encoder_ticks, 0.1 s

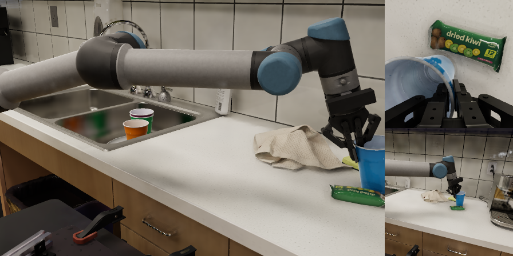R joints -240 -16 15 -108 -87 82, 607 -775 92, 20 -25 -95, -58 75 -32, 6. Camera -258 -1106 429, 68 67 -31, 70 -71 0
-688,1864,2221,824,1054,2982,6

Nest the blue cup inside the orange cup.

-688,1857,2229,822,1054,2982,6
